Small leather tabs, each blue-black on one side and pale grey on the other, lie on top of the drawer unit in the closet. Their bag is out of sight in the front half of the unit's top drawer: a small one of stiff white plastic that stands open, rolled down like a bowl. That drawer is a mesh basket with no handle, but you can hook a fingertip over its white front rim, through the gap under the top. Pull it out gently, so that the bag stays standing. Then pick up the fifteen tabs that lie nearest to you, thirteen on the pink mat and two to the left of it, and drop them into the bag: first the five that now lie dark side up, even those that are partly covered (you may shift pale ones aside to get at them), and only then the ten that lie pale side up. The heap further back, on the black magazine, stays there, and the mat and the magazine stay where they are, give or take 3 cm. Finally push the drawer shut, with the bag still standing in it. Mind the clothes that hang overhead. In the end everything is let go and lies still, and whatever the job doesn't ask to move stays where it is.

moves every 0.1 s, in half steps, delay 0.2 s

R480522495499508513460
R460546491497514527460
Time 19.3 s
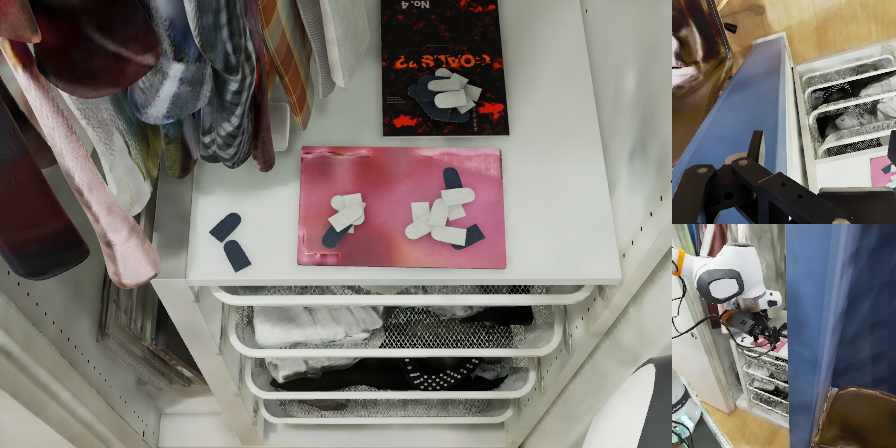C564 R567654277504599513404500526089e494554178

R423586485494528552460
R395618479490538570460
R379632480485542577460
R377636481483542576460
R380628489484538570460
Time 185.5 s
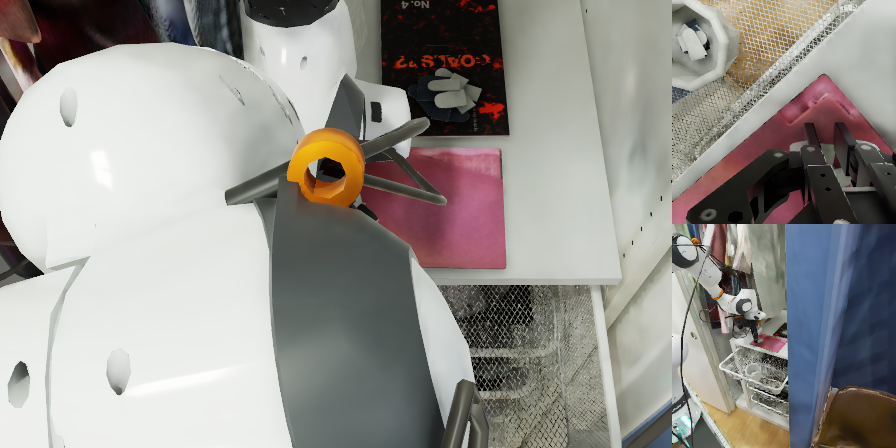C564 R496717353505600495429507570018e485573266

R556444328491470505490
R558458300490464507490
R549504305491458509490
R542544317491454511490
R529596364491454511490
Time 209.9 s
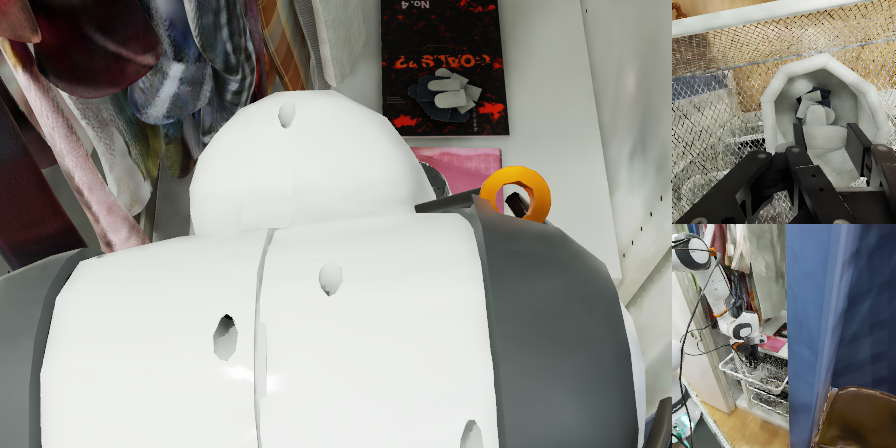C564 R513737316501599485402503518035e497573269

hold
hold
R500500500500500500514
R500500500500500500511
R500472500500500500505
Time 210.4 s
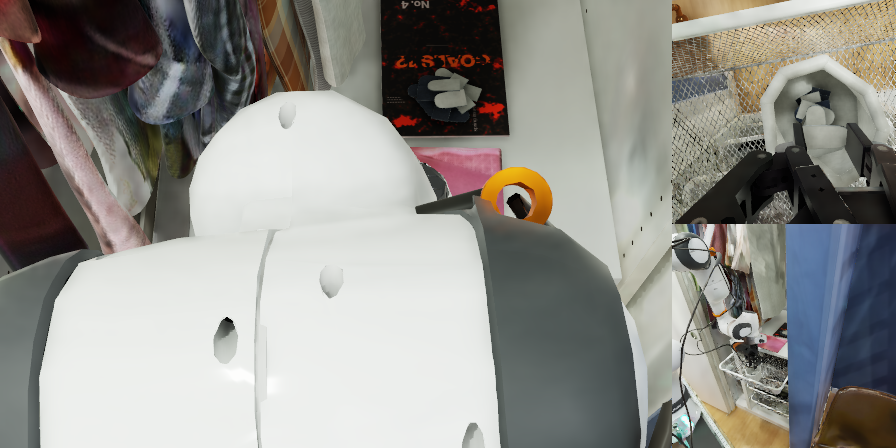C564 R512737316501599485402504518035e497572268

R500446500
R500392504504498502495
R499350506508494501500
R488340541511492500500
R472346571513492501500
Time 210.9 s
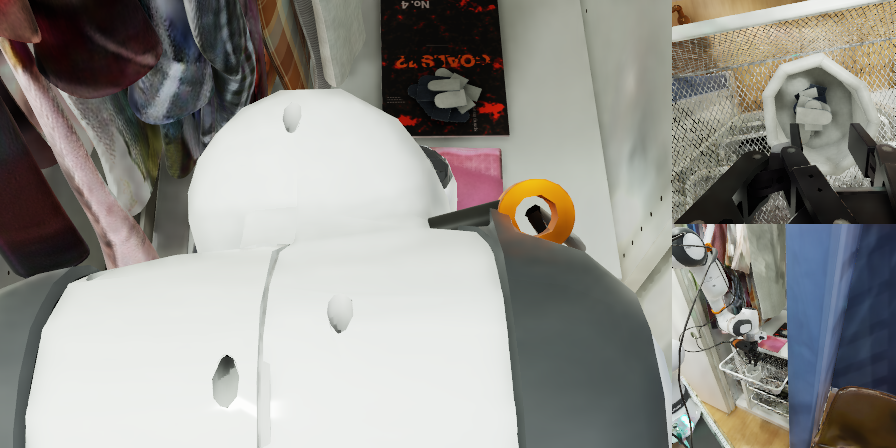C564 R513730317501599485402503518040e498568264

R458396611514492502500
R454446644513490501500
R456494669512490499500
R454528683510490498500
R459554657507490499500
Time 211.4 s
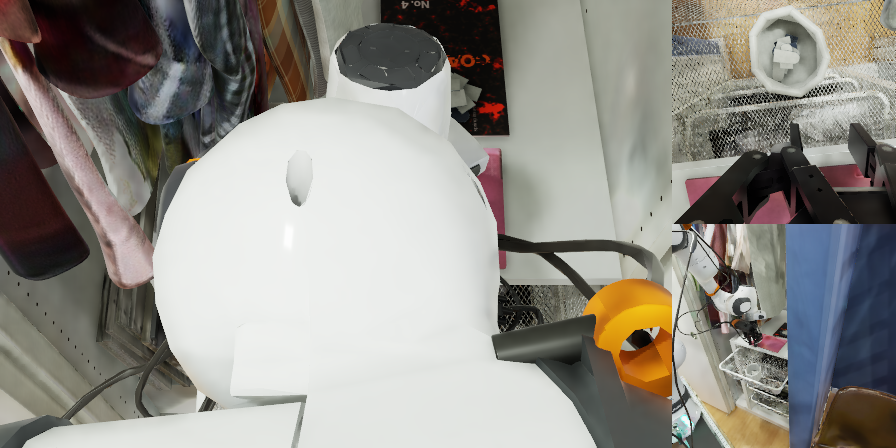C564 R507705333499600495401500513040e499559251

R465568629506492501500
R477562584502494501500
R488546556
R492532536
R492520527
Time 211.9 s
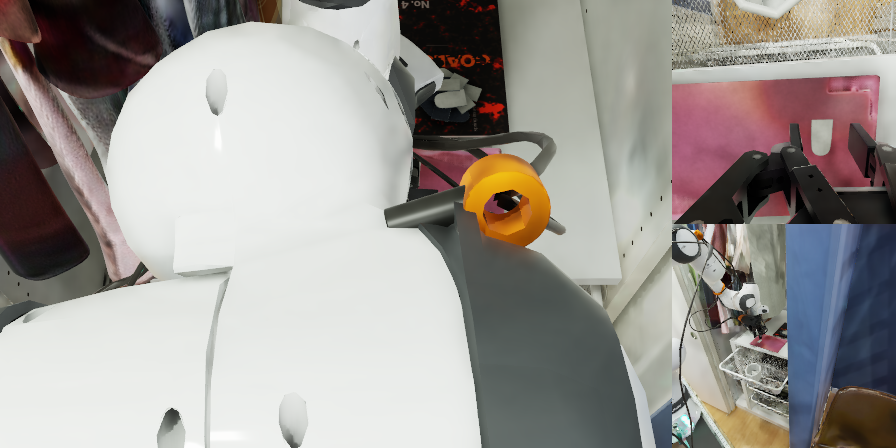C564 R502709354501600499400502508040e495567263

R492518523
R489516519
R491518516
R496516509
R498510505
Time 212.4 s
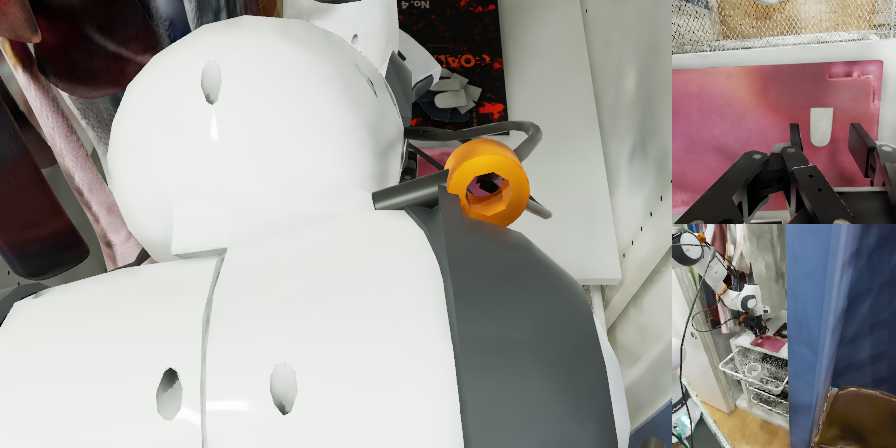C564 R501710357501600500400501508040e494570265

hold
hold
R501494498
R502494496
R500496496
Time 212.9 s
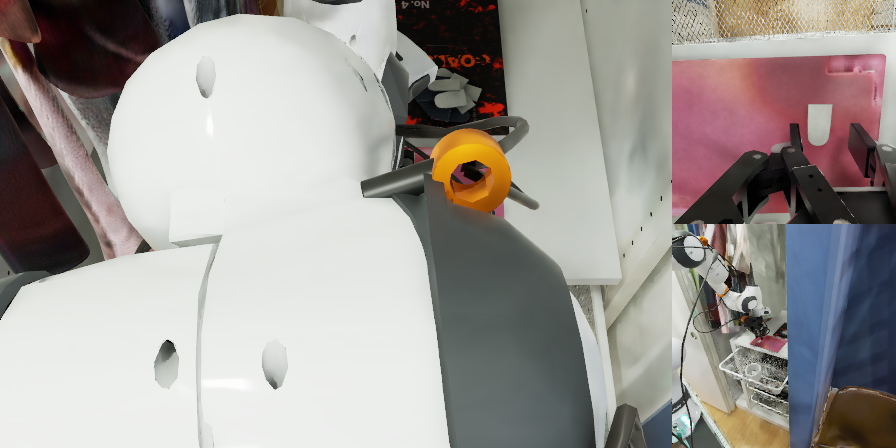C564 R501713358500600499400500507040e493572267

R500496496
R500496496
R500496496
R500496496
R500496496
R500496496
R500496496
R500498496
R500498496
R500500496
R500500496
hold
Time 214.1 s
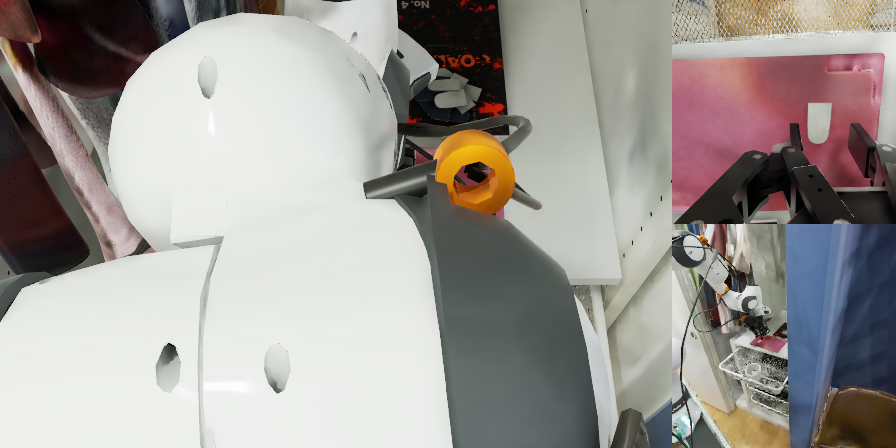C564 R501712358500600499400500507040e494571267

hold
hold
hold
hold
R499510506502500501490
R502520510503500499490
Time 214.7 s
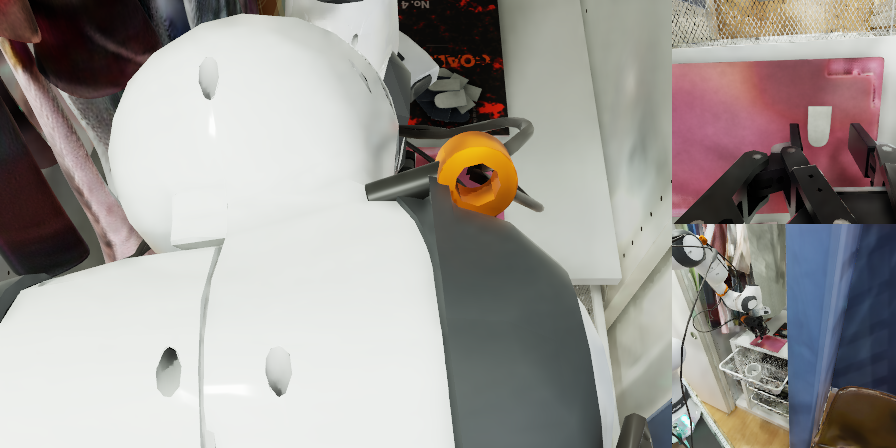C564 R501712357500600499400500507040e494571267

R502528510503500499492
R503534512
R503536512
R504534515
R503530517
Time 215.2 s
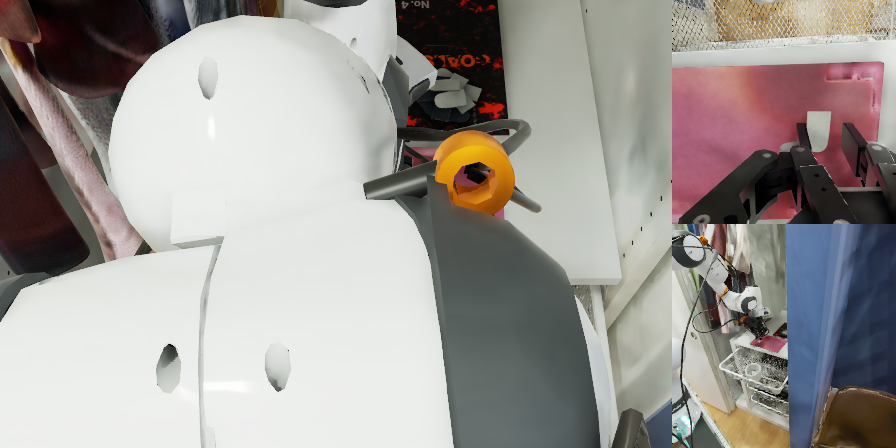C564 R501713357500600498400500507030e494571267

R504528520
R504526520
R504526520
R504524520
R504522520
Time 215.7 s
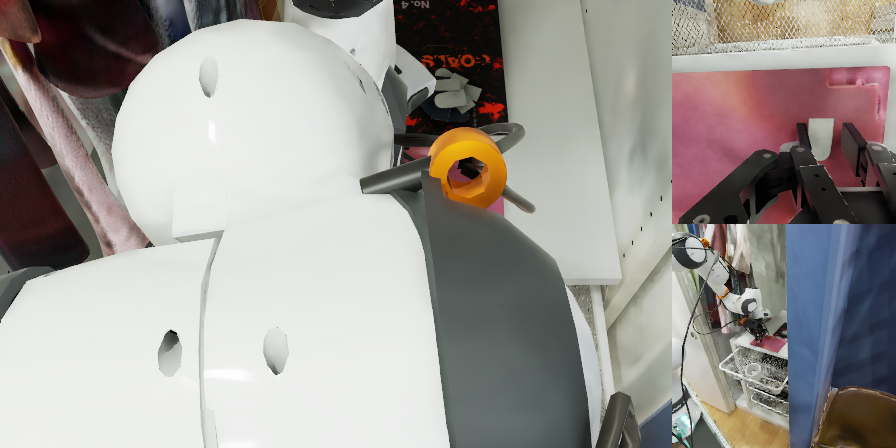C564 R501716356500600498400500507030e493573268

R503518521
R503518521
R502516519
R502512514
R501508512
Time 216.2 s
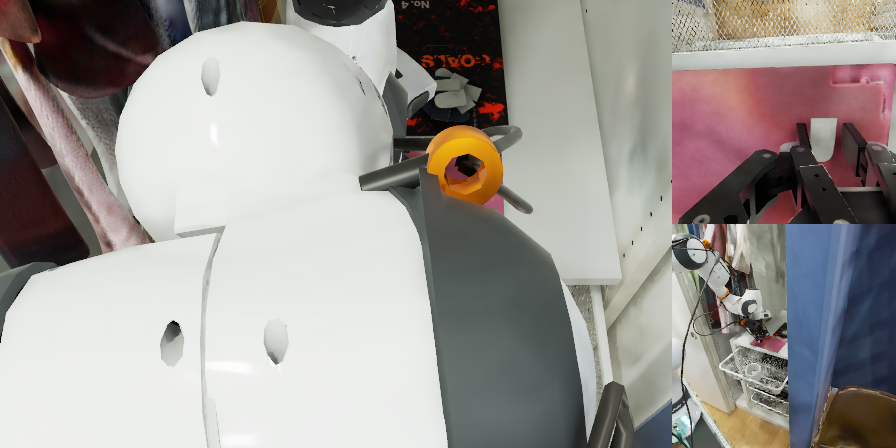C564 R501717357500600500400500507030e493573269

R501508512
R501508512
R500508509
R501508507
R502508505
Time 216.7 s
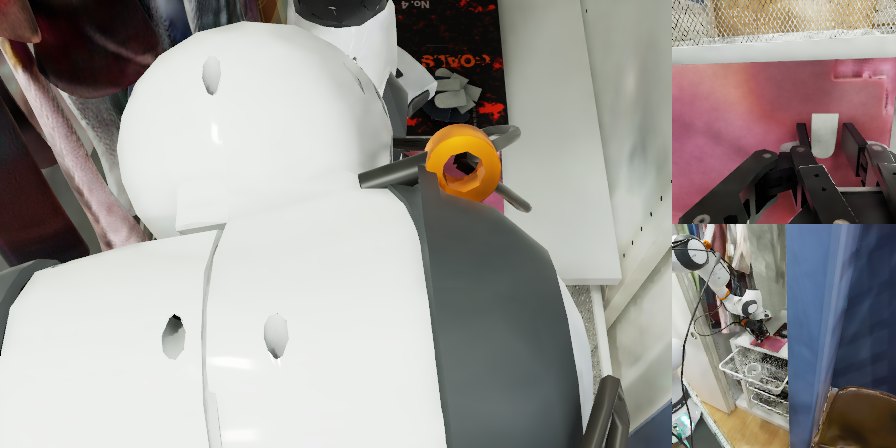C564 R501717358500600500400500507030e493574269

R502508505
R502508505500500500470
R502508505500500500470
R499508506500500500472
R491510505498498499482
R489510504498498499483
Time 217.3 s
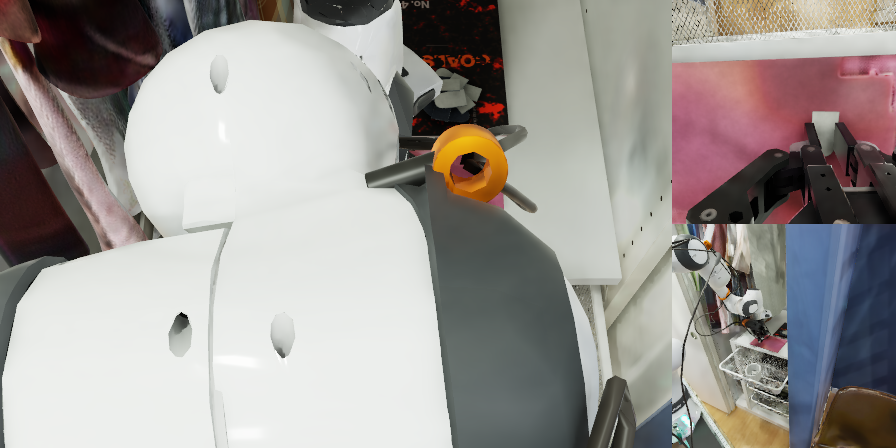C564 R502717358500600500400500507017e494574269

R489510504498498499483
R490510502498498499483
R490510502
R490510502
R490510502
R494478495
R495448487
R510438430496498500490
R526432371491498500490
R541446314487498499490
R548458283485496500490
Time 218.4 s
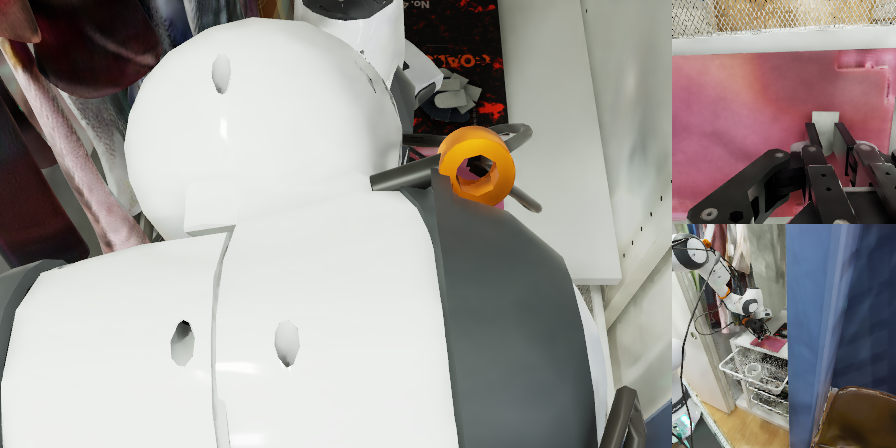C564 R503715358499600501400499507017e494572268

R543502284485496500490
R536542299486494498490
R523596348486494498490
R516636393487494499490
R508630440489496500490
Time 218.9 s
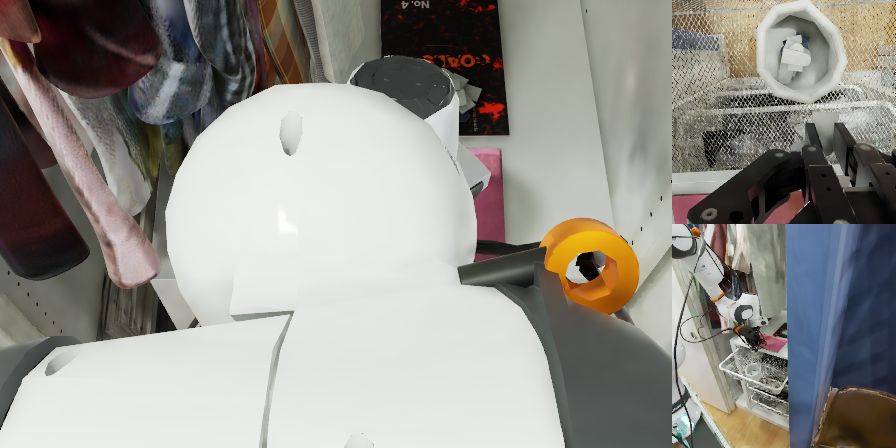C564 R511717327499600492400500506017e498563258

R506616468489498500490
R503572488492500499490
R501534503
R499506506
R498492505
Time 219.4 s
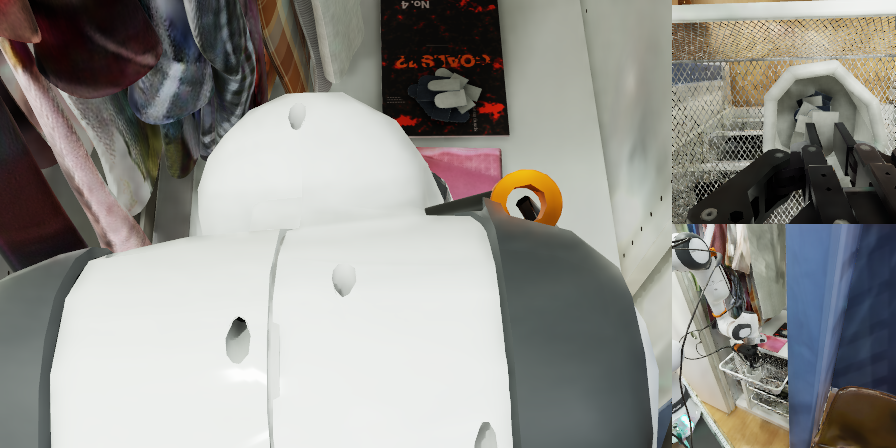C564 R512738315500599485400501504017e498573269

R499488502
R499488497
R498488495
R498490495
R498490495
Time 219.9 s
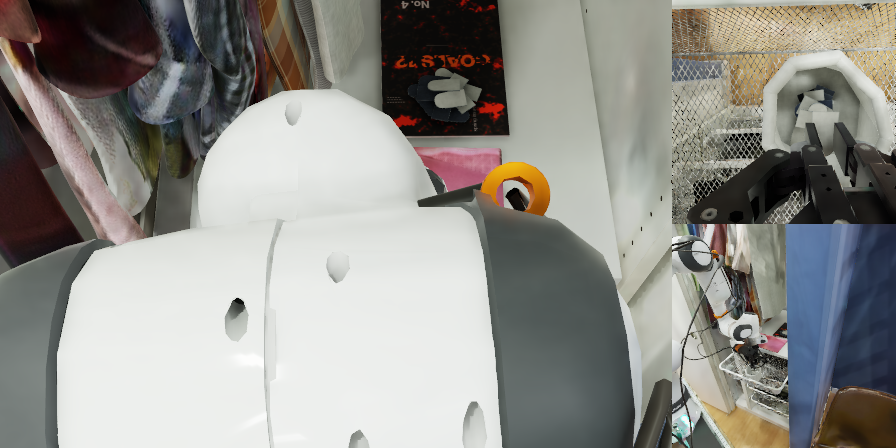C564 R513739317501599485400501504017e497574270

R499490493
R499492493
R498494490
R499496488
R500498491
R500498496
